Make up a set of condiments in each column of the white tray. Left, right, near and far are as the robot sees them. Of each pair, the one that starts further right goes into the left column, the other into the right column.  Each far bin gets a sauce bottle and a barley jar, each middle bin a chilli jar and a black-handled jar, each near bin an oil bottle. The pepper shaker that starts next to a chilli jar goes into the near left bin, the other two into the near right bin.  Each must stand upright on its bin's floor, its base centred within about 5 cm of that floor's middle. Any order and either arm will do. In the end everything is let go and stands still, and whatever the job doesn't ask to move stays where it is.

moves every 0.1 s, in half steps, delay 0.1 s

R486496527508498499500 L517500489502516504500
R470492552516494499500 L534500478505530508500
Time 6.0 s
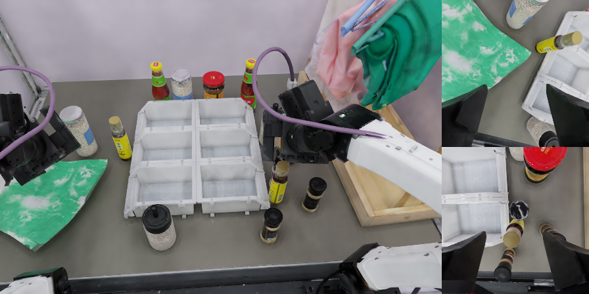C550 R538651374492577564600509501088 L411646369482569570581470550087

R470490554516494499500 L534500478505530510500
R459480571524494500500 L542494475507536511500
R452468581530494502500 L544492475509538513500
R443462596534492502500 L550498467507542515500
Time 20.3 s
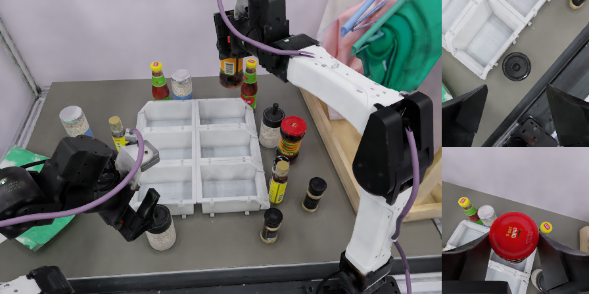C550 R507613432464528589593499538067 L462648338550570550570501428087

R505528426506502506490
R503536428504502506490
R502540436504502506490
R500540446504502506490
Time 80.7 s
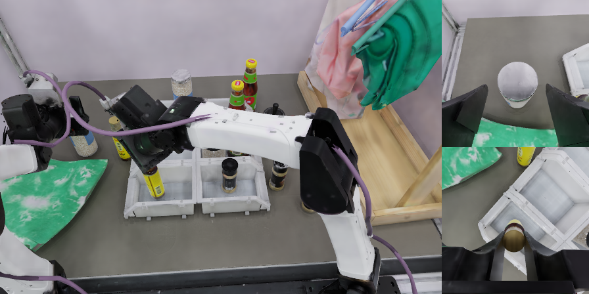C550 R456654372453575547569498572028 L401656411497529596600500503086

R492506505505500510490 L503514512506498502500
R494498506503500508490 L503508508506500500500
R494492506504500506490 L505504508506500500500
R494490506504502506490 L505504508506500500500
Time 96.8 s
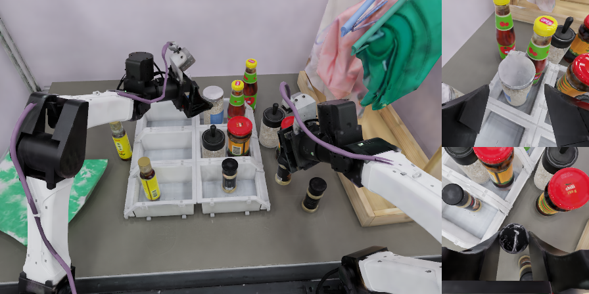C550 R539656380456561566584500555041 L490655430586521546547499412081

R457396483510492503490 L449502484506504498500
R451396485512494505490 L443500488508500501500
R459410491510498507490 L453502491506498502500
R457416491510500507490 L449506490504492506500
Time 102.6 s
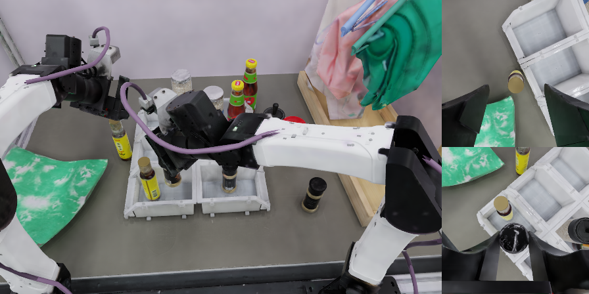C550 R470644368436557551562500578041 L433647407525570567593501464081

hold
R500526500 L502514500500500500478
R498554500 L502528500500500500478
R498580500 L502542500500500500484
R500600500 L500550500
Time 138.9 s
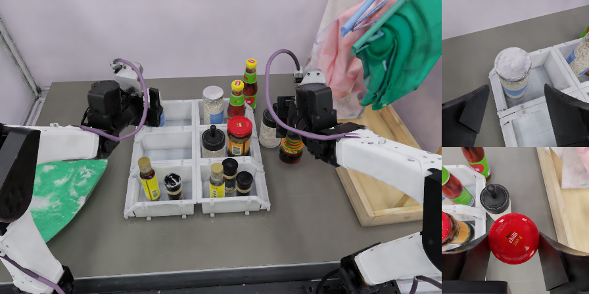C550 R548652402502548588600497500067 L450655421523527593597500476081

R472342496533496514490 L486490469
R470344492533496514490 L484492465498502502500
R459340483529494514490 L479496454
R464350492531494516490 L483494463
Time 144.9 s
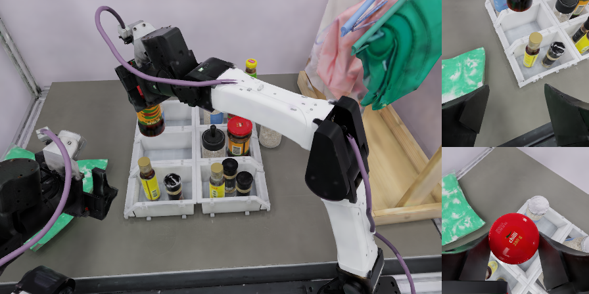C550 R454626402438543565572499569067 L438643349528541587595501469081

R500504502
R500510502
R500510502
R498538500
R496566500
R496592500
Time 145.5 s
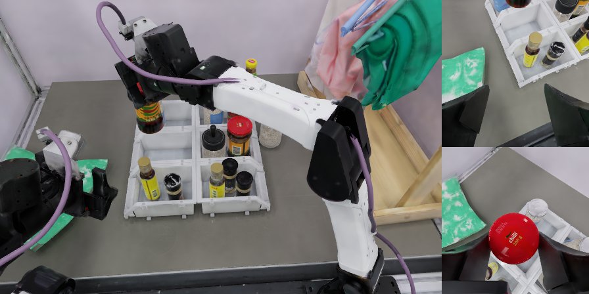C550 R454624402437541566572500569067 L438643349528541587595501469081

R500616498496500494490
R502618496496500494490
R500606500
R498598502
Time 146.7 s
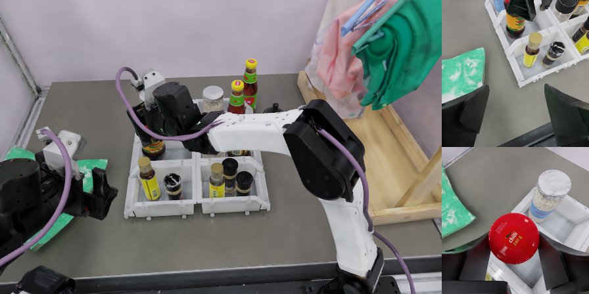C550 R453655402436538567572500569067 L438643349528541587595501469081

R498584504495500492490
R489558509495500492490
R487534513495500492490
R485516515495500492490
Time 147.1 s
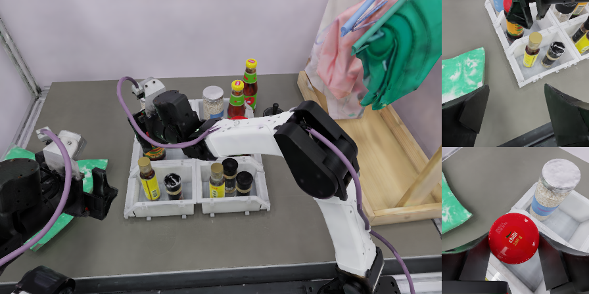C550 R452659403436538567572500569067 L438643349528541587595501469081

R493522510493500491490
R500538502493500489490
R502552500493500489490
R504554500493500489490
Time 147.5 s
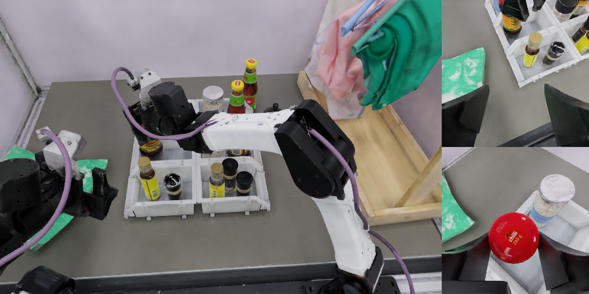C550 R450655404436537567572500569067 L438643349528541587595501469081

R504554500493500489490
R504554500493500489490
R504552500493500491490
R504546498493500491490
R504532498494500494490
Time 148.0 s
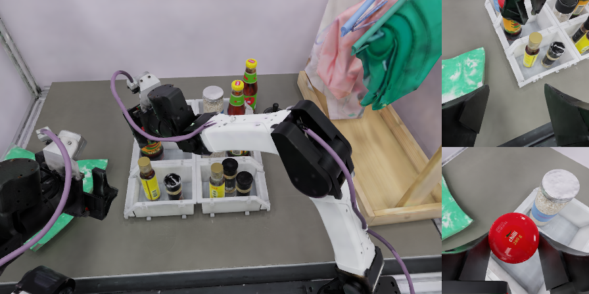C550 R450659404437540567572500569067 L438643349528541587595501469081

R502514496
hold
hold
R502500498498498500520
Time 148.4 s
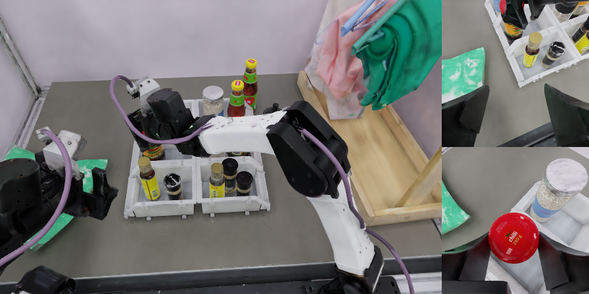C550 R450662404438542566572499569067 L438643349528541587595501469081

R502500498498500500520
R502500498498498500519
R507518490494498494500
R515540485491498489500
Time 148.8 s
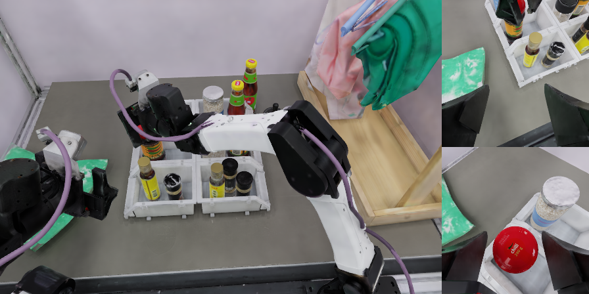C550 R448656406436536568572500569084 L438643349528541587595501469081

R517540485491500487500
R517540485491500487500
R521516481491500487500
R523486482491502487500
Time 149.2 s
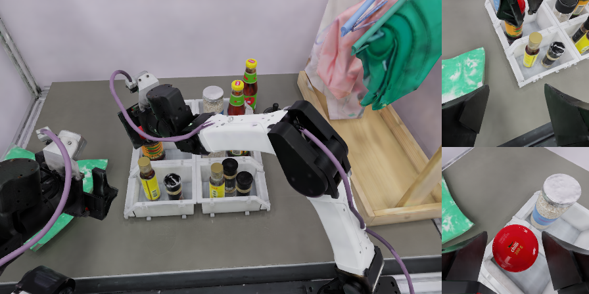C550 R449658405436538567572500569084 L438643349528541587595501469081

R527436486496504494500
R530394494502504502500
R541382515507508509500
R550388531511510511500
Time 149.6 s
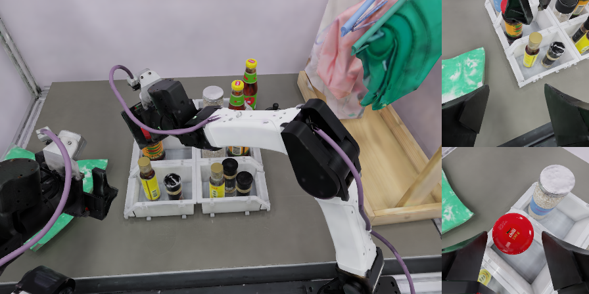C550 R453653402438543565572499569084 L438643349528541587595501469081

R559420546511512509500
R566450555510512507500
R566474555508510503500
R563484548508508503500
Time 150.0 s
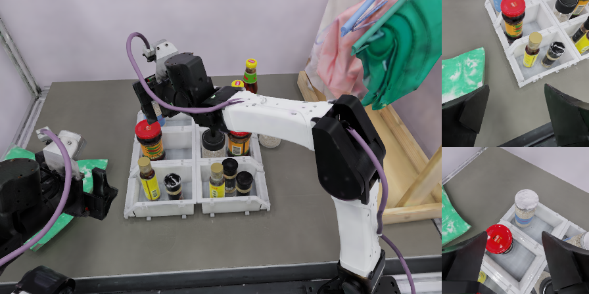C550 R462638409440535572577501564084 L438643349528541587595501469081

R559482548510506503500
R557474548512506505500
R559466552516506507500
R559464552515508509500
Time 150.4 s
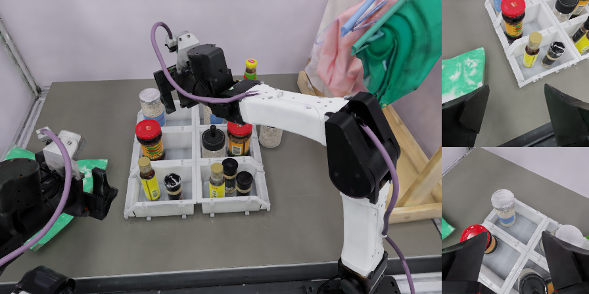C550 R473636416444534575580501560084 L438643349528541587595501469081

R559464552518508507500
R559466552518506507500
R559468552518506507500
R560472554518506507500
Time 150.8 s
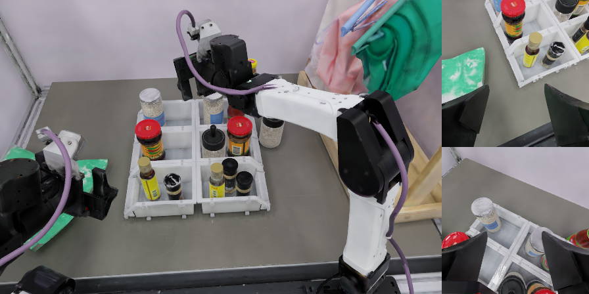C550 R484632424447529580584501555084 L438643349528541587595501469081

R560472554518506507500
R561474552518506507500
R561478550518506505500
R561480550518506505500
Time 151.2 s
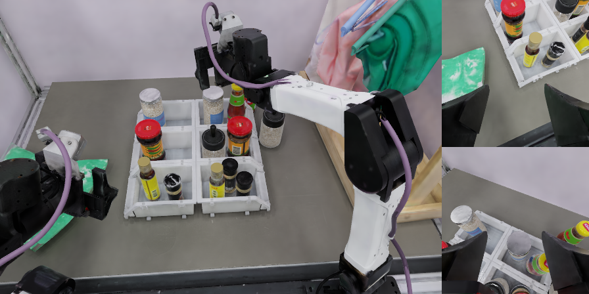C550 R495630432451524584587501550084 L438643349528541587595501469081

R561484550518504505500
R561486550518504505500
R561496548518502505500
R561506546518502503500
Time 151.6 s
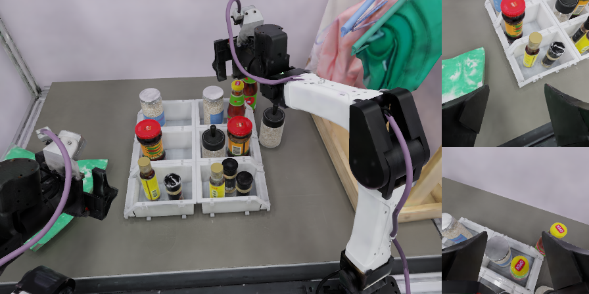C550 R506629439455519587589502546084 L438643349528541587595501469081

R555518544516500503500
R547524539514500501500
R538528537512500501500
R518530527508498499500
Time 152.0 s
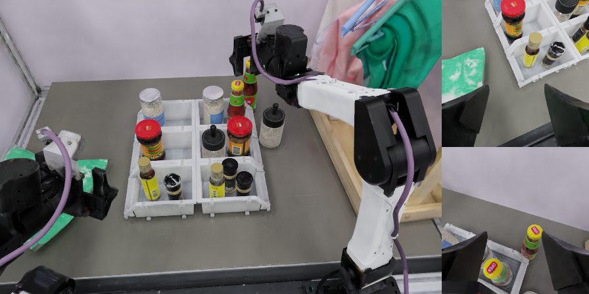C550 R517628444457512589590502543084 L438643349528541587595501469081

R512540525504498496500
R510548523
R512552523
R516554523
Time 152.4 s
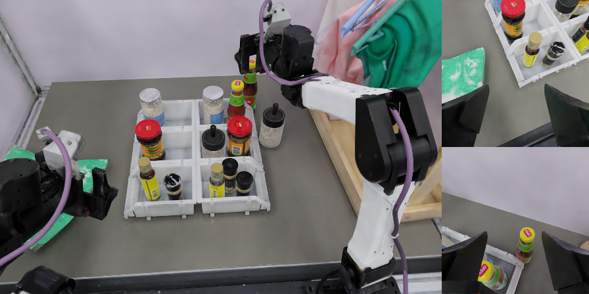C550 R520628446457509590590502543084 L438643349528541587595501469081

R514552523500500496500
R511550521
R511548521
R511548521
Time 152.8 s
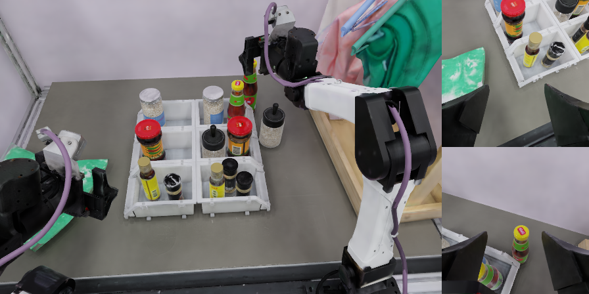C550 R523630447457509590590502543084 L438643349528541587595501469081

R507546519
R503544516
R499542514
R497542514
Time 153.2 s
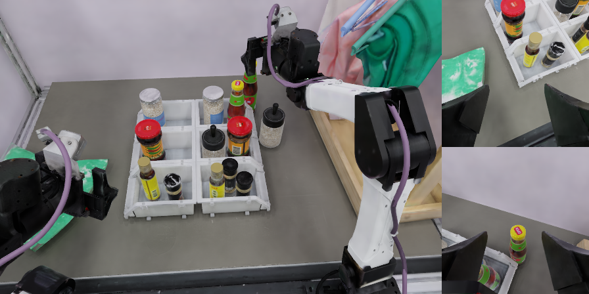C550 R524631448457508590590502543084 L438643349528541587595501469081

R499542514
R499540512
R502526506
R502504502
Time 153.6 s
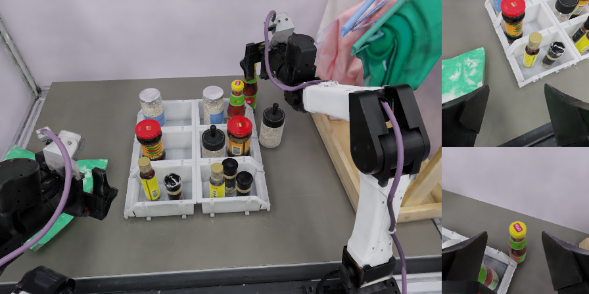C550 R524637450457511590590501543084 L438643349528541587595501469081

R502488502
R500486500
R500490500
R500492500
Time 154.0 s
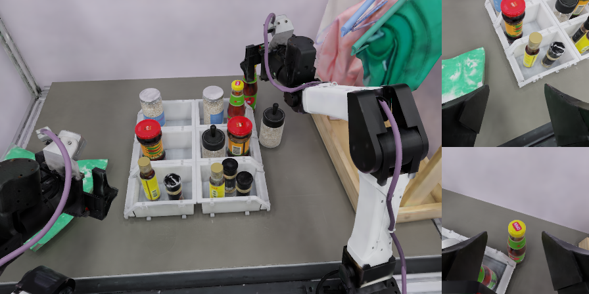C550 R524637450457510590590500543084 L438643349528541587595501469081

R500492500
R500492500
R500492500
R500494500
R500494500
R500494500
R500494500
R500494500
R500494500
R500494500
R500494500
R500494500
R500494500
R500494500502500500479
R500494500502500500479
R500494500502500500483
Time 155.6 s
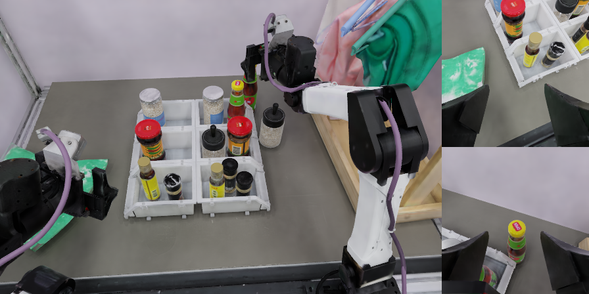C550 R524637450457510590590500543074 L438643349528541587595501469081

R500494500
R500494500
R500496500
R500496500
R497506514
R496518526
R492536536
R489558537
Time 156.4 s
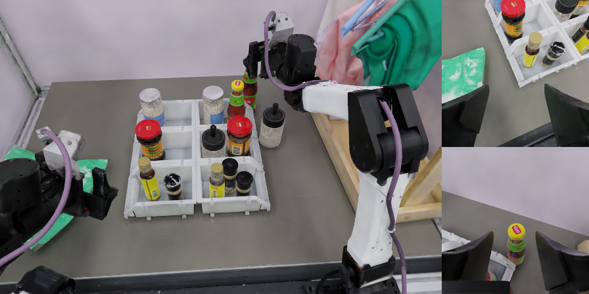C550 R524634451457508590590499543066 L438643349528541587595501469081

R488582533
R491574521494500500500
R491556519
R491538517
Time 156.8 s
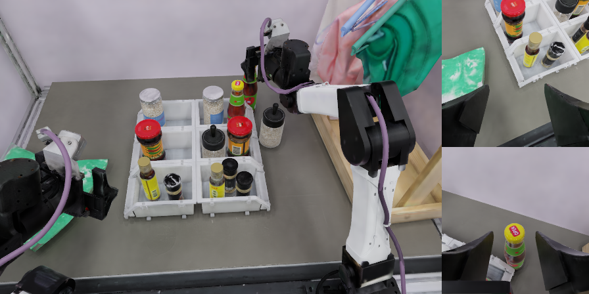C550 R523642455457509590590500543066 L438643349528541587595501469081

R491538519
R491544517
R491550517
R491550515
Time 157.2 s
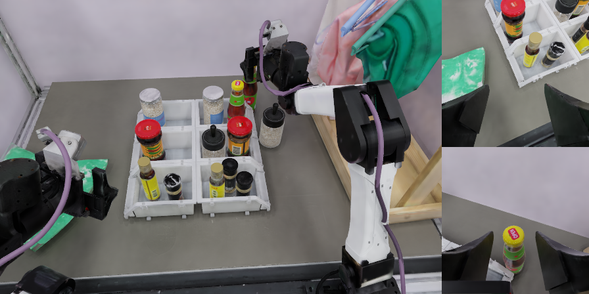C550 R522643457457507590590499543066 L438643349528541587595501469081

R489550515
R491544511
R493538510
R495534508
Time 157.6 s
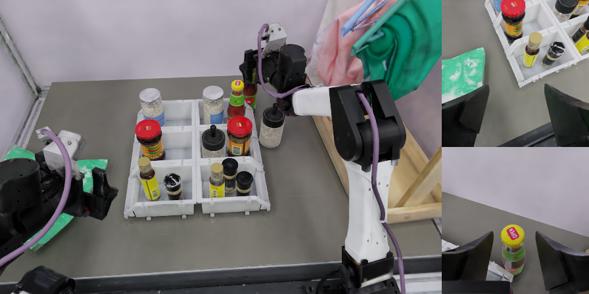C550 R522645458457507590590499543066 L438643349528541587595501469081

R493532508
R493534508
R494534506
R496534504494500498500
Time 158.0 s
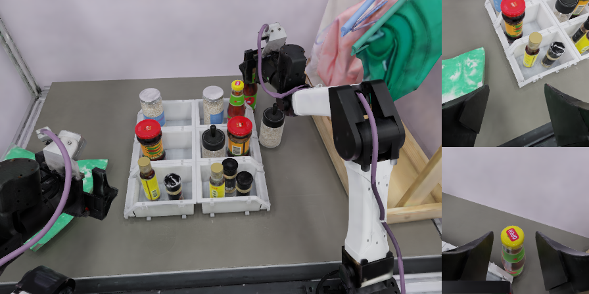C550 R522646458457507590590499543066 L438643349528541587595501469081

R498524502
R500508500
hold
hold
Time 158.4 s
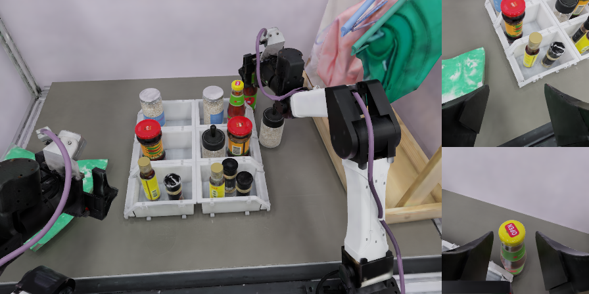C550 R521650459457509590590500543066 L438643349528541587595501469081

hold
R500500500500500500460
R500500500500500500460
R500500500500500500460
R500500500498500500468
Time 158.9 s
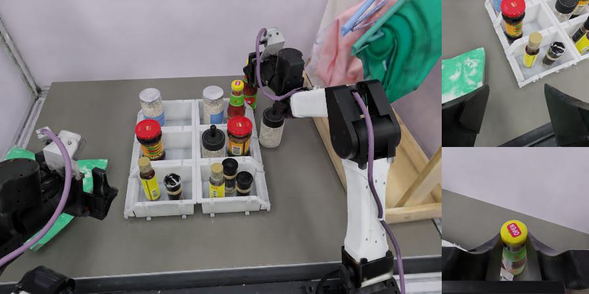C550 R521649459457509590590500544033 L438643349528541587595501469081

R500500500498500500468
R500500500500500500468
R498456506512500503490
R497410512524500506490
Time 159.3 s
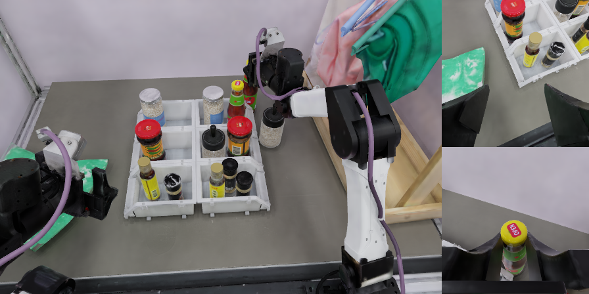C550 R521649459457509590590500544033 L438643349528541587595501469081

R505392520522506505490
R512374527522514505490
R506346528522522507490
R504350522526518508490
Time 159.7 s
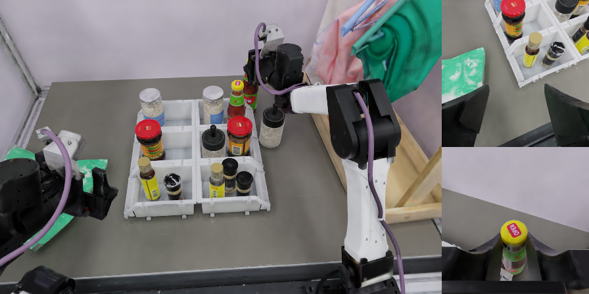C550 R522648460459513590591500541033 L438643349528541587595501469081

R493332518527520510490
R487350507529514510490
R468336504527512510490
R472344502531508512490
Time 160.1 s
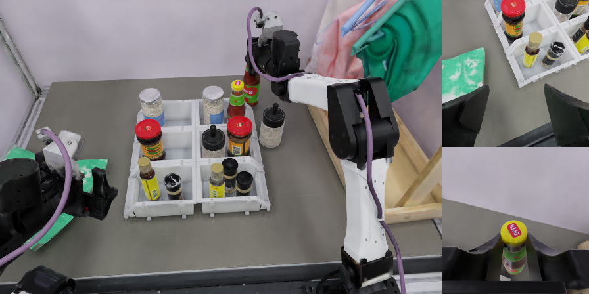C550 R522643463467515593594499534033 L438643349528541587595501469081

R480352501531506512490
R470342502533508514490
R482356501529508514490
R484356503531506514490
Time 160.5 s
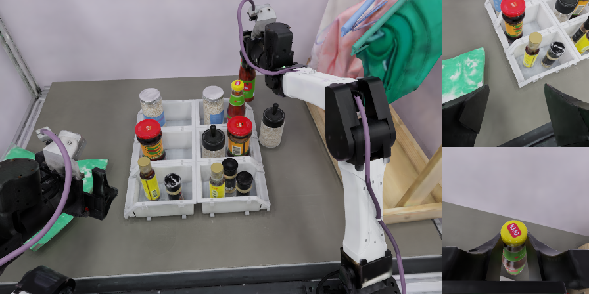C550 R519638464469516594595498532033 L438643349528541587595501469081

R462348503533504514490
R444344504529502514490
R450352505529502514490
R436350500529498516490
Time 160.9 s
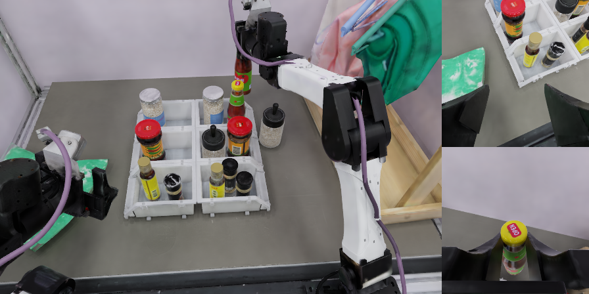C550 R514630465470515594595497530033 L438643349528541587595501469081

R432362495525498516490
R428368497521498513490
R418370492521496513490
R415374478521494513490
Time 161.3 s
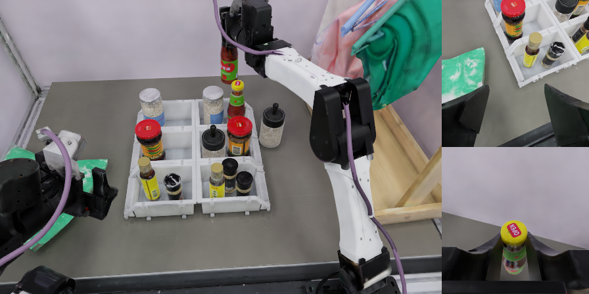C550 R503622466468513594594497533033 L438643349528541587595501469081

R414378468521492515490
R419384458519492515490
R423388455519492515490
R427392449519492515490
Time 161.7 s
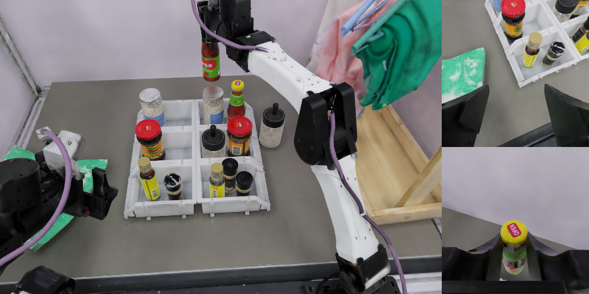C550 R489618462462514591592497539033 L438643349528541587595501469081

R432394443519490515490
R436396437519490517490
R438396434519490517490
R447394426519490519490
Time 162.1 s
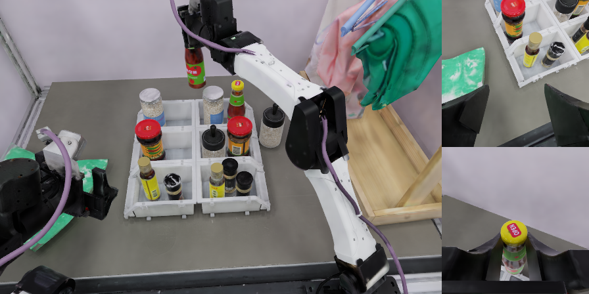C550 R478618454456518588589497545033 L438643349528541587595501469081

R456394417519490519490
R470398414521492521490
R490370435526496524490
R503334462534502530490
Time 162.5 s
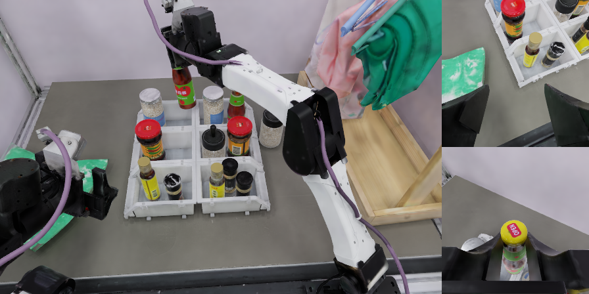C550 R469630443451529582585495552033 L438643349528541587595501469081

R511304487540506537490
R519308493540506537490
R517316493538506535490
R517318491538504535490
